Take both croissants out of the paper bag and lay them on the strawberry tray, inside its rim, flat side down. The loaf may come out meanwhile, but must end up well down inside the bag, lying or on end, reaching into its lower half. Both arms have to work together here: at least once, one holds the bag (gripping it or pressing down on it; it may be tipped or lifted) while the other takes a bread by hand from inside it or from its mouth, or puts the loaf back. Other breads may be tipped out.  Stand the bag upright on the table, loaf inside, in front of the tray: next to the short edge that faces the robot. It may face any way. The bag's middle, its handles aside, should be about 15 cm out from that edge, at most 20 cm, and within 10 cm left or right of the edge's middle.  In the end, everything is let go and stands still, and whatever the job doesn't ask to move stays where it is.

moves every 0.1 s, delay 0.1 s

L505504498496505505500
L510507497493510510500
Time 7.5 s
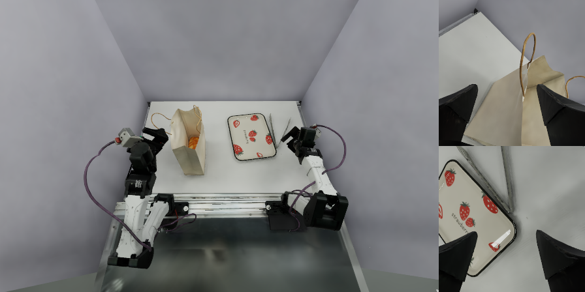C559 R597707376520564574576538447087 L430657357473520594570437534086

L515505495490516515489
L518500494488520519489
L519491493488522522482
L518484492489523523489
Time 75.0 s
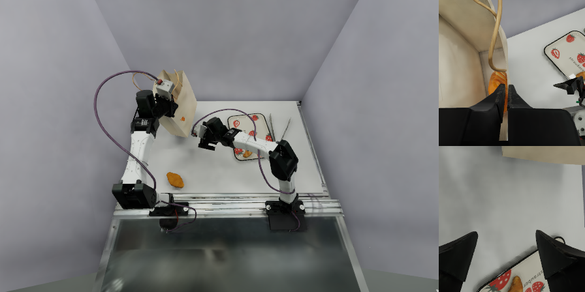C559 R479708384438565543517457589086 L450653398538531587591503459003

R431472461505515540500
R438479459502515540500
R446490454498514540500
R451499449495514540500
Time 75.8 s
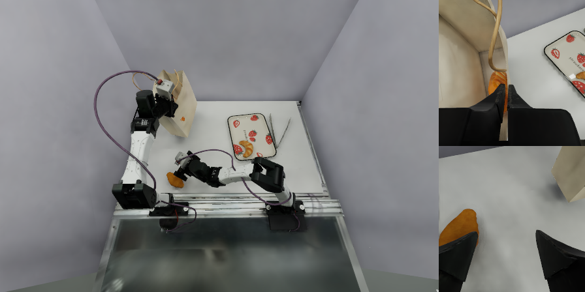C559 R447716345419530551547480586086 L450653398538531587591503459003

R489510459493506521500
R492505471495505517500
R494496488497506514500
R496490499499506511500
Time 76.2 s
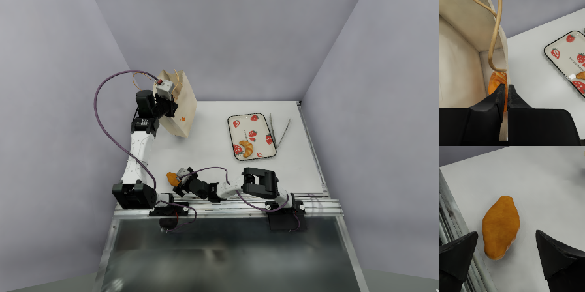C559 R444725329416524549549493587086 L450653398538531587591503459003

R497488504499505509500
R498489505500505508500
R498491504500504507500
R498492504501504506500
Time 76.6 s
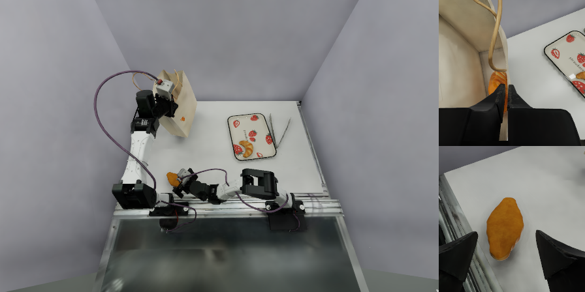C559 R444724328416521550551496586086 L450653398538531587591503459003

R498494503501503505500
R499497501500502503500
R499498500
R499498499
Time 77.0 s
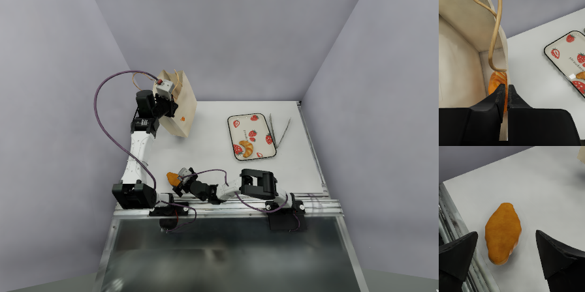C559 R444722329417517553554498584086 L450653398538531587591503459003

R499499498
R499500498
R499500498
hold
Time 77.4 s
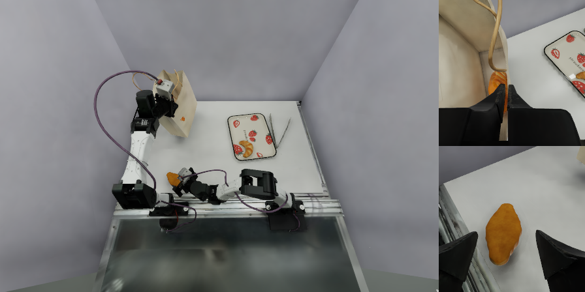C559 R444722329417516553554498584086 L450653398538531587591503459003

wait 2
R493503500501497500500
R487506500501495501500
R481516503502495501500
R477522507502495501500
R480521508502496501500
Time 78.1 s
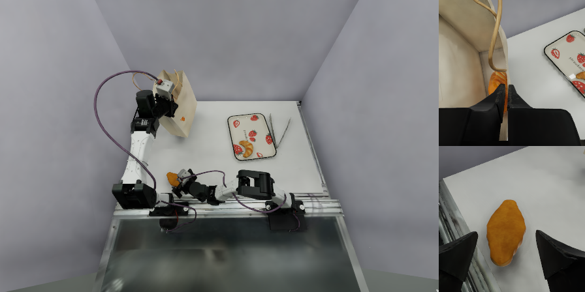C559 R441727328416517552552498585086 L450653398538531587591503459003

R485518508502497501500
R489509508502498502500
R490503507502498502500
R491496506502498503500
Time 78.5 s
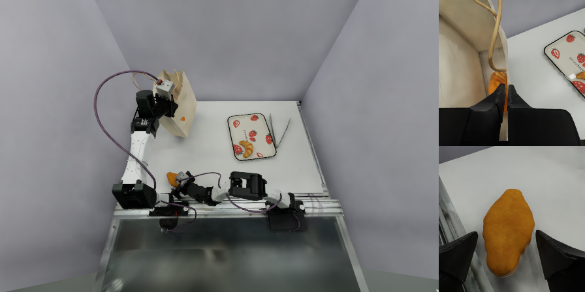C559 R439737329416519551551497586086 L449653398538531587591503459003

R492492506502498503500
R493490506502499503460
R493490506502499503460
R494491506502499502460
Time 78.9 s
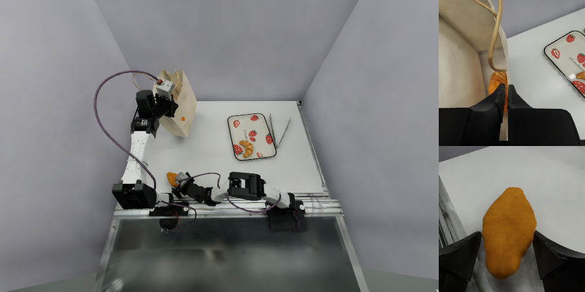C559 R438737329416519550551497586069 L449653398538531587591503459003

R494492506502499502460
R495492506502499502460
R497493505501499502460
R500495502500500498490
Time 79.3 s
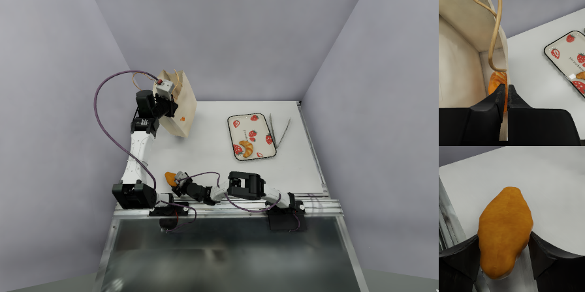C559 R437736330415517550550497587062 L449653398538531587591503459003

R503497500499500495490
R502477498499500496490
R501456498500500499490
R499444499
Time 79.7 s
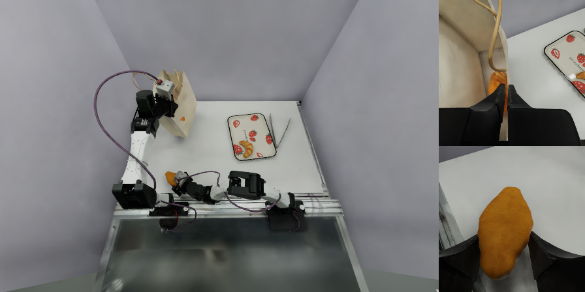C559 R437737331416520550550495587062 L449653398538531587591503459003

R497435499500500505490
R497449499500500505490
R500470498
R503486498
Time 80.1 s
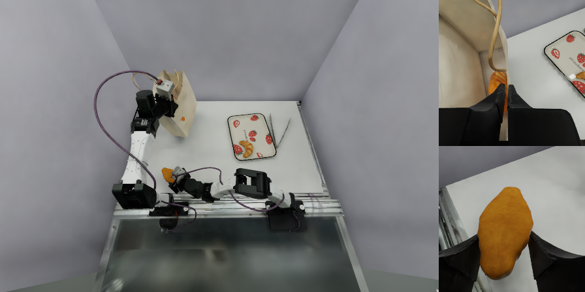C559 R435723331415515550550497587062 L449653398538531587591503459003

R503491498
R503490498
R502488498
R501486498
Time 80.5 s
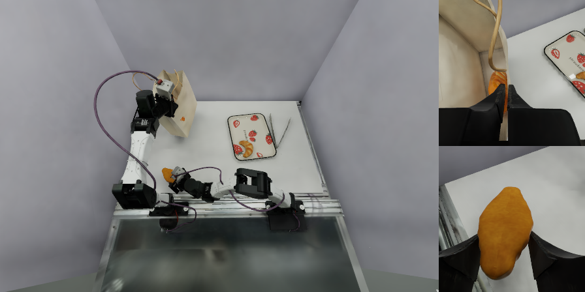C559 R436724331415518550550496587062 L449653398538531587591503459003

R501489498
R501496498
R501503499
R501507500
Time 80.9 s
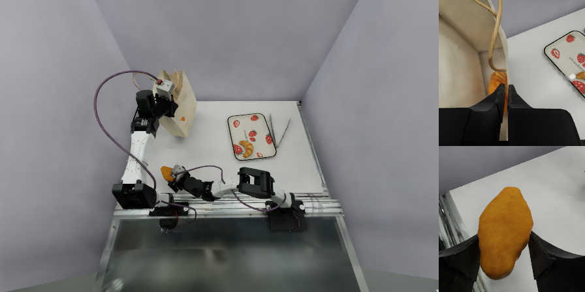C559 R436719331415516550550497587062 L449653398538531587591503459003

R501507500
R501507499
R501507499
R501506500
R501506500
R501506500
R501506499
R501506500
R501505500
R500504500
R500504500
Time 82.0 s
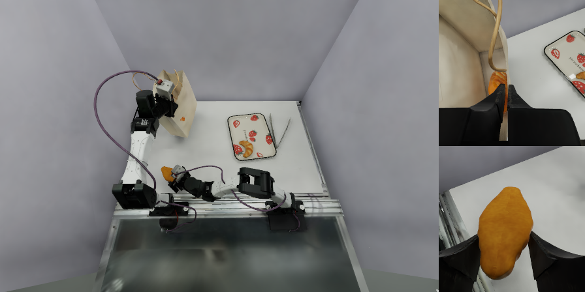C559 R436719331415516550550497587062 L449653398538531587591503459003

R500503500
R500503500
R500503500
R510515506504498487490
R520526512508496475490
R534524527512496465490
R545513543515497460490
R553495555516497459490
